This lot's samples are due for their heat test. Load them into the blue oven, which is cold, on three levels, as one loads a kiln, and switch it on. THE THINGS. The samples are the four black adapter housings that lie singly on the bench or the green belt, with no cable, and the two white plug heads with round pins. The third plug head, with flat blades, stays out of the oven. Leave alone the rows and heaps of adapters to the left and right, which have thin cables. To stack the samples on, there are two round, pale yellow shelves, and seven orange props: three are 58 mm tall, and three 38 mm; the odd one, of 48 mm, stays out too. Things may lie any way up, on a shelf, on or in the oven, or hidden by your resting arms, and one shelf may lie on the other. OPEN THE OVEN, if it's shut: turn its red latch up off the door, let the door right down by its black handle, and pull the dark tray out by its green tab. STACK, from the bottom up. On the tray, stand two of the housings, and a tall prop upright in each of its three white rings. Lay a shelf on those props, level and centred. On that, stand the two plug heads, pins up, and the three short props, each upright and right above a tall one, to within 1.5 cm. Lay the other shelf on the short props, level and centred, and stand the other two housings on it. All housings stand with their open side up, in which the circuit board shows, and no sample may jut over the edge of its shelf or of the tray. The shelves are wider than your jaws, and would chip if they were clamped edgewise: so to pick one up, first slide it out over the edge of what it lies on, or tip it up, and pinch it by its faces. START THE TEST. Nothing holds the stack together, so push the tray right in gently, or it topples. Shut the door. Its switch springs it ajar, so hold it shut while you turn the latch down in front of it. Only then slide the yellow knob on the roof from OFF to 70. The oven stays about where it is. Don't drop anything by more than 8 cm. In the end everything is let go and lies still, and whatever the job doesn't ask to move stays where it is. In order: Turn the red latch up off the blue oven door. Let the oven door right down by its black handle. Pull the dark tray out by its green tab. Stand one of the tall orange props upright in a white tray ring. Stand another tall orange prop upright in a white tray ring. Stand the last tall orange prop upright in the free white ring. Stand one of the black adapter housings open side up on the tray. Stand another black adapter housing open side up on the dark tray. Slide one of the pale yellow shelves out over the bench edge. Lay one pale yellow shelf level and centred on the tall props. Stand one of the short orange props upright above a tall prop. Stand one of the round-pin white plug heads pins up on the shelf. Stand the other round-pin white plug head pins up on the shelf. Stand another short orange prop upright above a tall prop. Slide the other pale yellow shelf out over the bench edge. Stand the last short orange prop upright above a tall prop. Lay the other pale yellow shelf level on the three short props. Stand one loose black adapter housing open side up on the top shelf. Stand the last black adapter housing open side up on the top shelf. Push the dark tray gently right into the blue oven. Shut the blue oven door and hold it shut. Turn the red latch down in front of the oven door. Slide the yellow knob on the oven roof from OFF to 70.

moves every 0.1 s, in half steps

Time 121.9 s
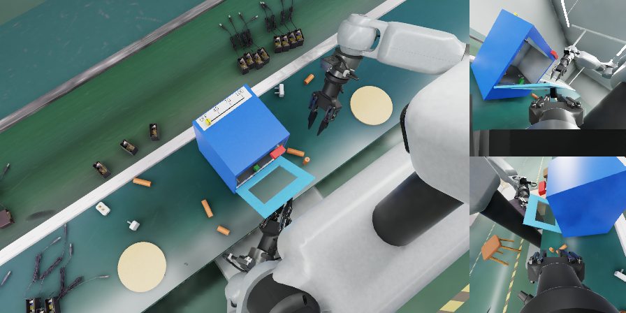C573 R568775353479579443438535571036e666694362 L548777304543506590572438469021e511714169

L510546483514508525500
L509546484516508526500
L507548487512506521500
L504550491508504516500
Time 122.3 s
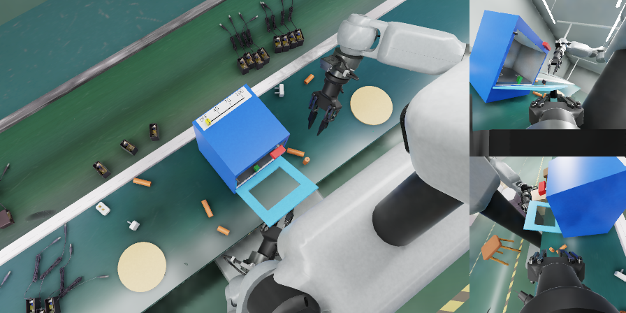C573 R568775353479579443438535571036e666694362 L551785301547503588579455459021e513719172

L503552492505504511500
L502554494503502507500e525526520
L500552497501502506490e529526521
L496550499499500504490
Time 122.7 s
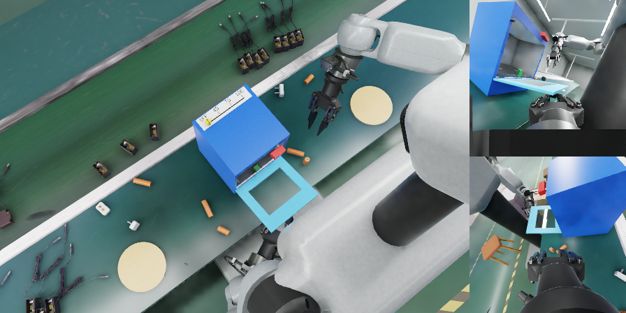C573 R568775353479579443438535571036e666694362 L552794300549503587580460456023e517723176

L494534501
L493530503502498501490
L493526503503498502490
L492528504503498502490e526520519
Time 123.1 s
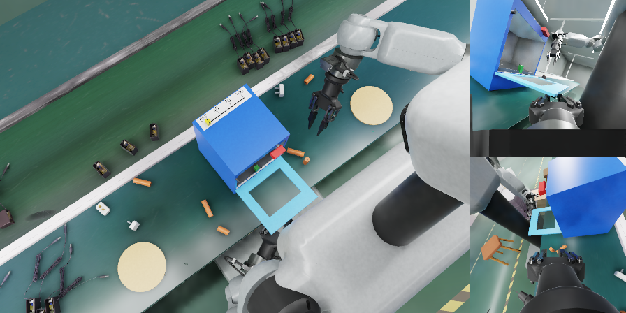C573 R568775353479579443438535571036e666694362 L552800300550502587581463454024e519727179

L492522504e529518518
L492518504503498500490
L494514505
L492516504504498501490
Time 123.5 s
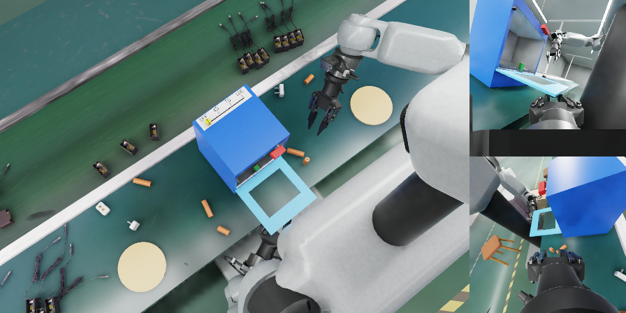C573 R568775353479579443438535571036e666694362 L552803300550500587581465453024e522730182

L492518504e524516518
L492516504502498501490e528514515
L492510504502498501514
L493506503500498500507
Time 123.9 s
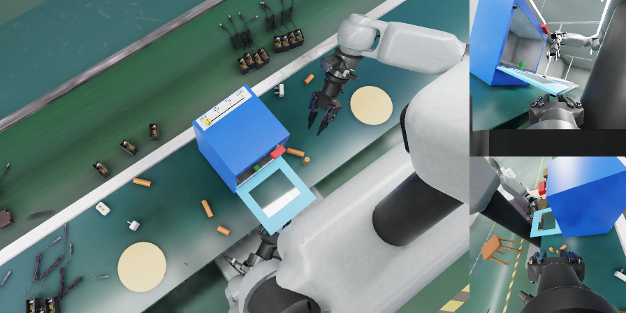C573 R568775353479579443438535571036e666694362 L551805301550498587581466453029e526732184

L493502503
L494500501
L494500501
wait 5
L484500474
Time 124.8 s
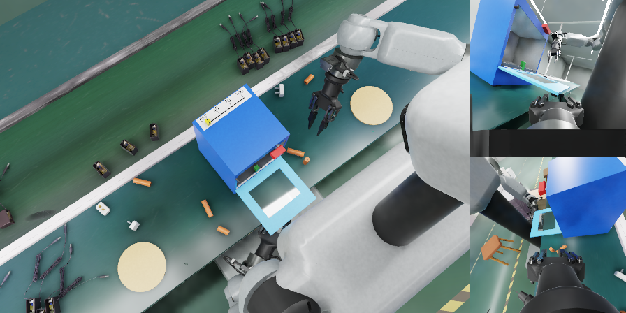C573 R568775353479579443438535571036e666694362 L551804300549498587581466453031e525731184

L471502447
L462506433
L466506431e509480477
L468504435e520482482
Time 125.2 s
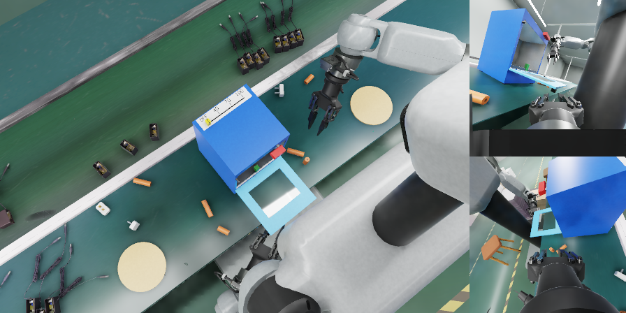C573 R568775353479579443438535571036e666694362 L544805288550498587581466452031e523728180

L460500439
L459496441
L460498442
L445476453498502503500e486474475
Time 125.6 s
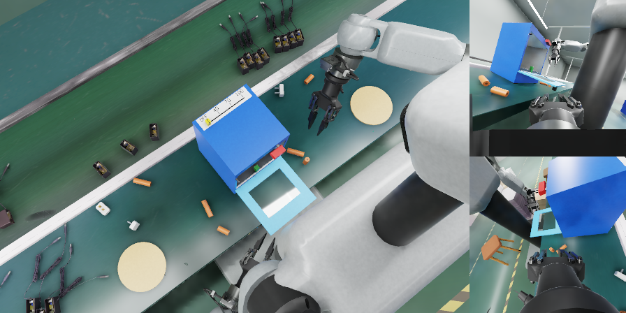C573 R568775353479579443438535571036e666694362 L535803277549498587581465453031e521724176

L428456463e478464469
L427442506498502506500
L445442539496504509500
L477452562496502512504
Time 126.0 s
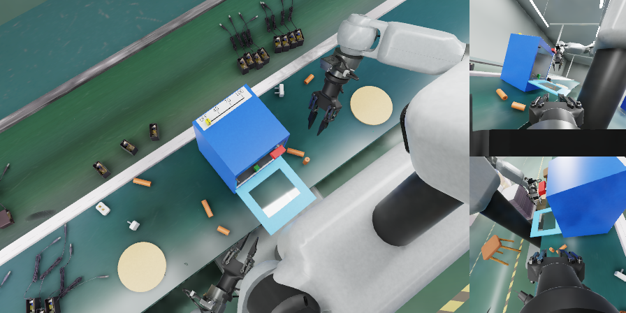C573 R568775353479579443438535571036e666694362 L522794279550504587583468454032e517718171

L500468569496498512500
L513474568497496510500e538508502
L514478569496492512500e549510503
L512482573494488515500
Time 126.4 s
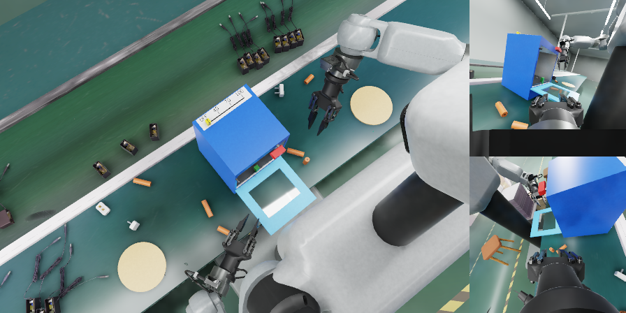C573 R568775353479579443438535571036e666694362 L522791291546511588587472458034e521718171

L517480569494490515500
L516478571494488515500
L517482572493484517500
L518482557495486514500
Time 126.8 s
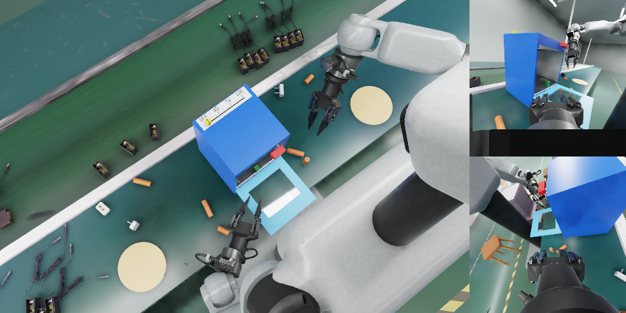C573 R568775353479579443438535571036e666694362 L524789307533523591594482470034e531719173

L515482551495488514500
L508490547492486514500
L510486544495488511500
L509488529498492506500
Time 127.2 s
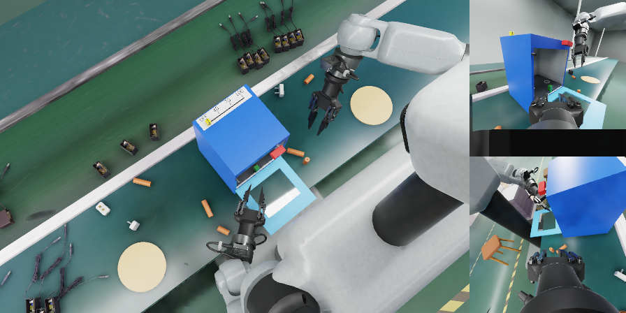C573 R568775353479579443438535571036e666694362 L525787315522531593597490480034e538720175

L505492524498494506500e497500500
L502498521497492508500e491500499
L505496521497494508500
L504496518496496505500
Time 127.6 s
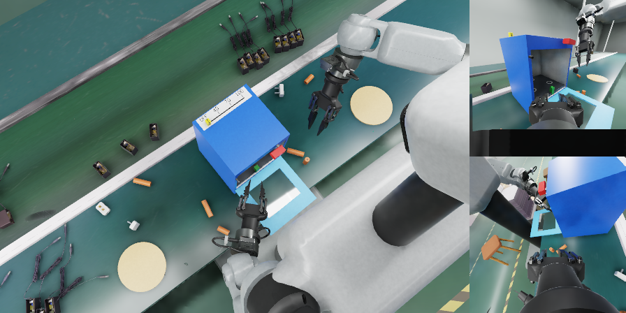C573 R568775353479579443438535571036e666694362 L524788319515535593599495485034e538721175

L502494518499496504500
L500494517499496504500e487504501
L503496517496494505500e483504500
L505496514
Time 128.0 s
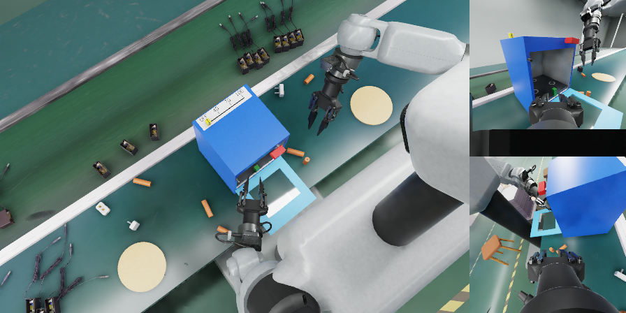C573 R568775353479579443438535571036e666694362 L523788322510537592599498490034e538722176

L507494507
L503498502
hold
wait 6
L501504516
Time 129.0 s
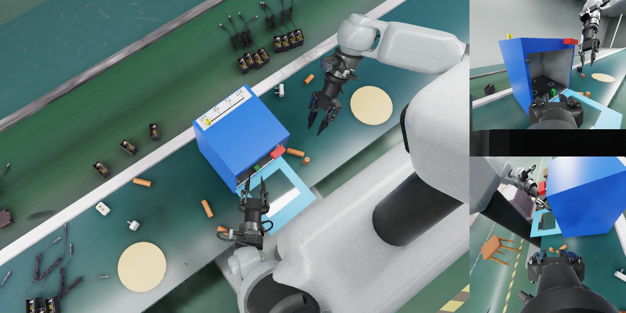C573 R568775353479579443438535571036e666694362 L524787323511537592599498489034e537722176

L503510527
L504510522
L504512515e480512508
L503512517e474512508
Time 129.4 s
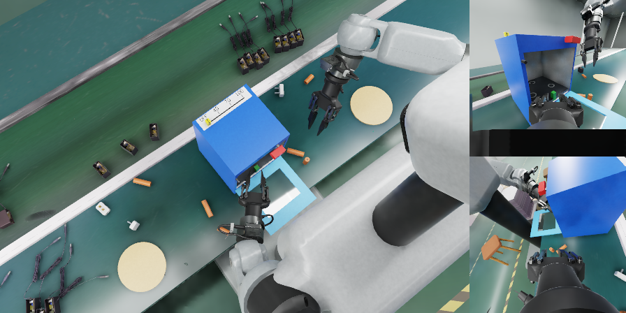C573 R568775353479579443438535571036e666694362 L524788328510536593599498490034e536726179

L504510515
L503510512
L501508506
L501506508
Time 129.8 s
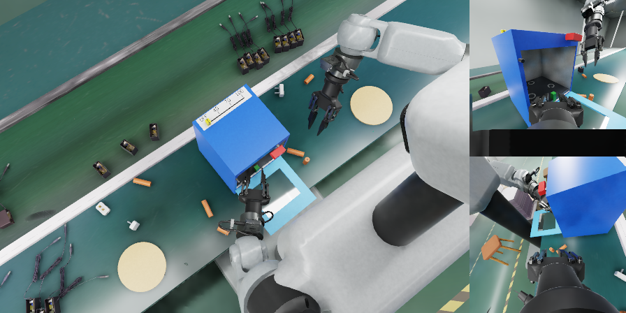C573 R568775353479579443438535571036e666694362 L525789330511537592599498489034e534728181

L502508511e481508506
L502508514e477510508
L503508507500500500476
L502506501500500500476
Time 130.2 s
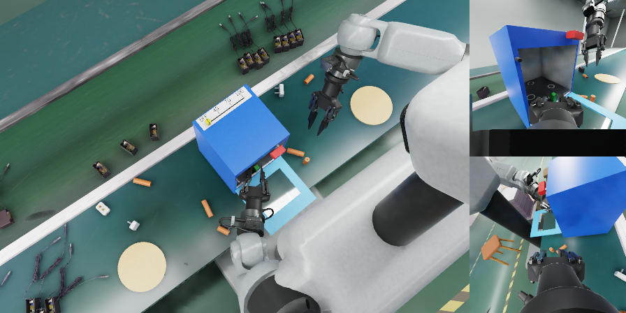C573 R568775353479579443438535571036e666694362 L525790332510536593599498490023e531729182

L501504498500500500482
L498502499500500500493
L498502499500500500493
L498502499500500500492
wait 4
L507502490
L514502481
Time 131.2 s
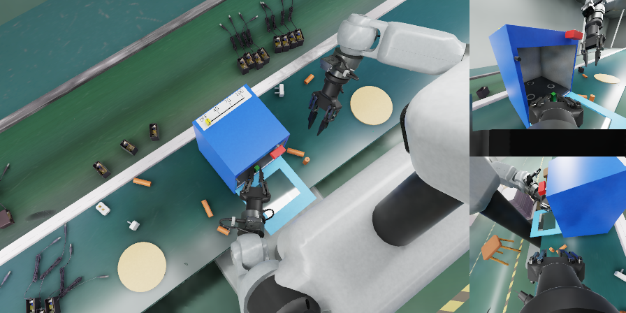C573 R568775353479579443438535571036e666694362 L526790331510536593599498489018e531728181

L527502465498512499490
L537502455498524499490
L543502447499530502490
L545502444499532502490
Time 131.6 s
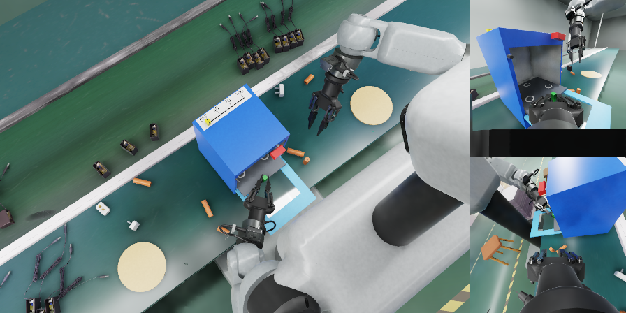C573 R568775353479579443438535571036e666694362 L533790322525536590596499473018e524724176

L546500442498532499490
L546500442498532499490
L547500445500532500490
L547500445500532500490
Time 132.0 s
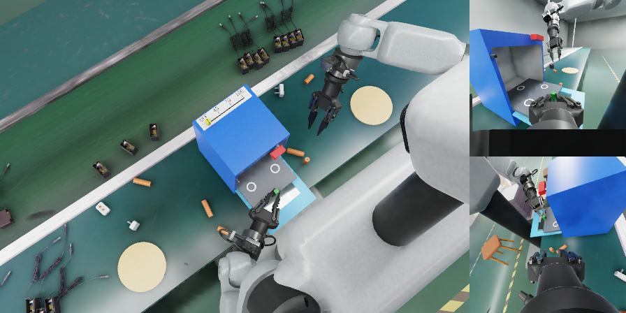C573 R568775353479579443438535571036e666694362 L542790311545536581588499452017e514719173

L545500448500530500490
L540500455500526500504
L533500465500520500500
L527500470500518500500
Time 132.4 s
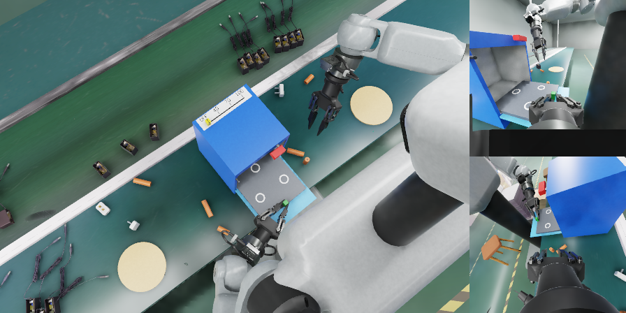C573 R568775353479579443438535571036e666694362 L548790302558537573578499438016e507716172

L523500475498516499500
L520500480498512499500
L516500484500508500500
L515500486500508500500
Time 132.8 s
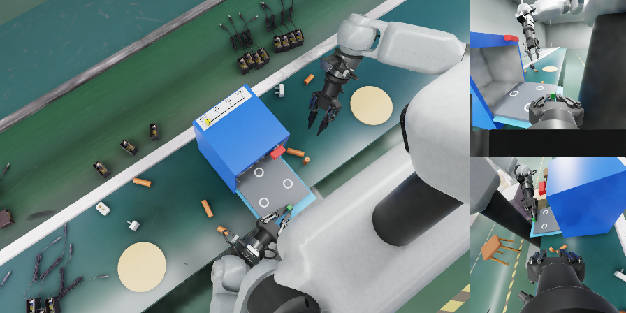C573 R568775353479579443438535571036e666694362 L551790299563537568574499432016e505716172

L515500486
L515500486
L516498484
L515498486
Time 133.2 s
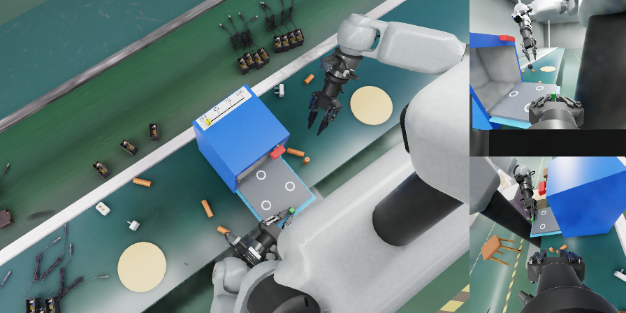C573 R568775353479579443438535571036e666694362 L553791297564537567573499431016e504715171

L511500491500502500514
L508500496500502500514
L506498499501502498511
L503498500
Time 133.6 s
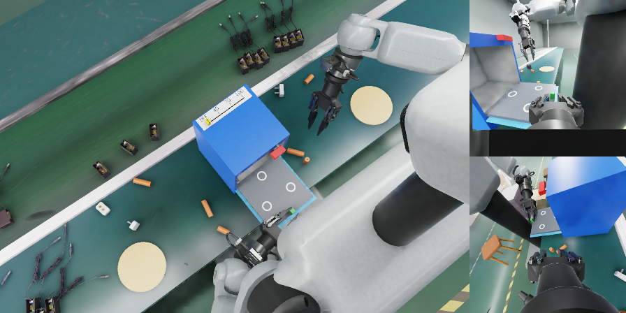C573 R568775353479579443438535571036e666694362 L554791296565537567572499431028e504714171

hold
L504498501
L504498501
hold
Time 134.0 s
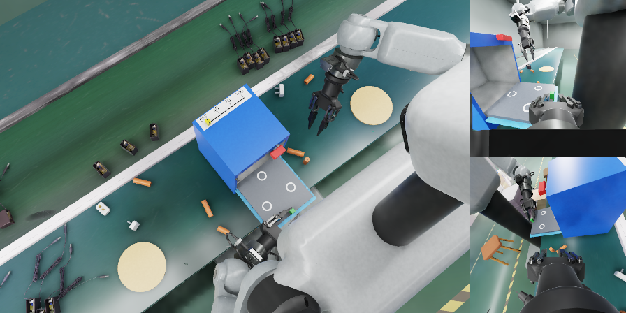C573 R568775353479579443438535571036e666694362 L554791296565537567572499430029e504714171

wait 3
L493492493
L486484485
L466474475499496502500
L453466473499492502500
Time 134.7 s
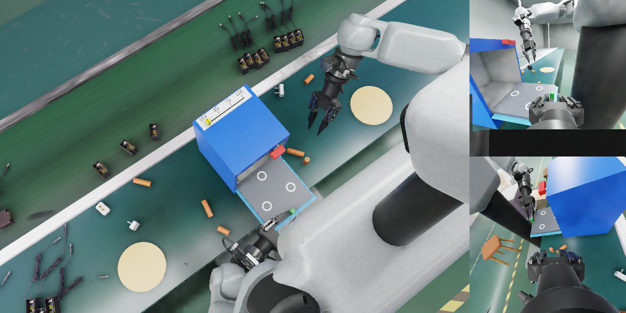C573 R568775353479579443438535571036e666694362 L550787292564537568573498432029e502709168

L446474500497480500500
L443486528497470500500
L445494535496464499500
L447498533496464499500
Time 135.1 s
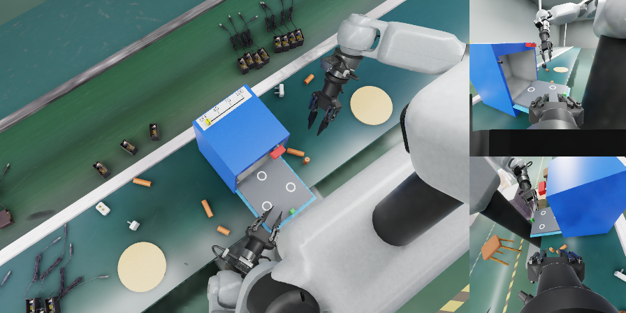C573 R568775353479579443438535571036e666694362 L539785297548538579586497449029e506705165

L446496527496464499500
L441496524493464500500
L440496518493464500505
L439494516493464500505
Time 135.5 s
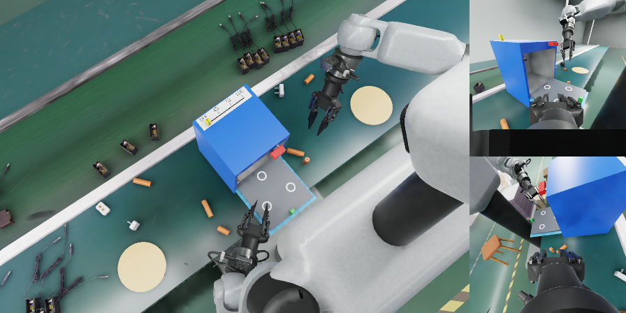C573 R568775353479579443438535571036e666694362 L527784302527542587596494473031e515704163

L439496506493464500505
L438496500492466501500
L439500493490466500500
L438498490490464500500
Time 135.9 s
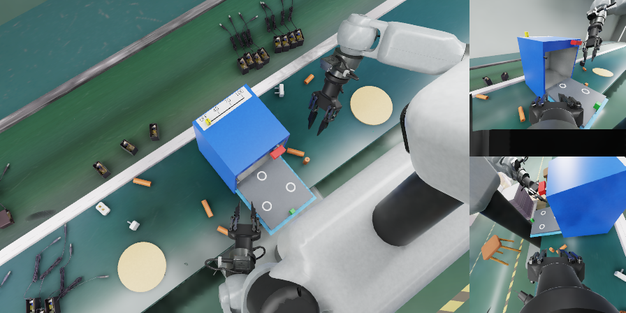C573 R568775353479579443438535571036e666694362 L516784302507547588600494495034e524702161

L440506481487464501500
L442510475487466501500
L445524470488468499500
L447536467488468499500
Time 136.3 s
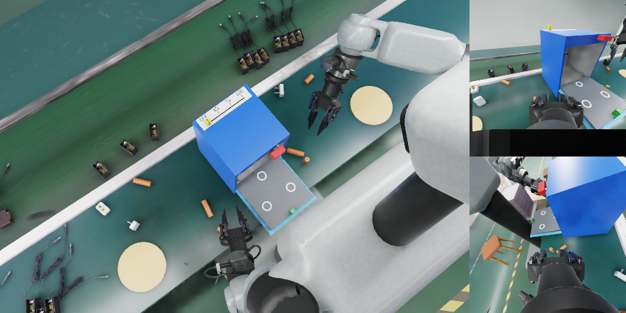C573 R568775353479579443438535571036e666694362 L503788297484555582597494523034e536702162

L464532474490480500500
L475538477492484501500
L472544475492482501500
L477546474493484500500
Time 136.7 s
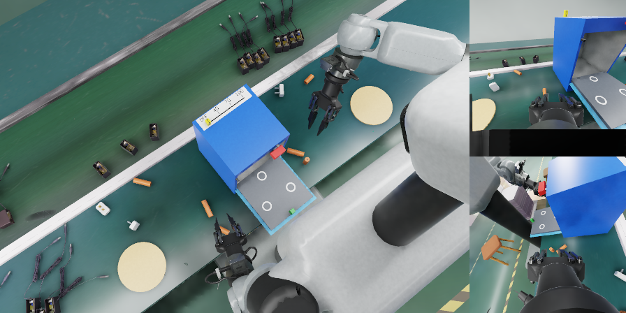C573 R568775353479579443438535571036e666694362 L497795292473560576593496536034e541704164

L482536480493488500500
L489522487496494499500
L493518490497494500500e490504500
L491520489497494500500e488504499
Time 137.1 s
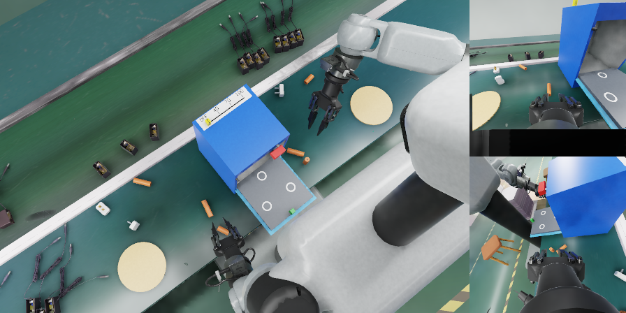C573 R568775353479579443438535571036e666694362 L494800290469562572591498541034e543705165

L494520491496496499500
L493516490
L494516491498496499500
L493516490498494499500
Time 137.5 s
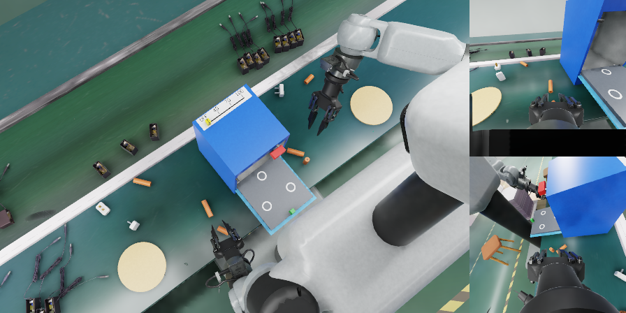C573 R568775353479579443438535571036e666694362 L494803288467563571590498543034e542706165

L491514491497494500500
L493512493e487504498
L495508496e484502496
L498504499
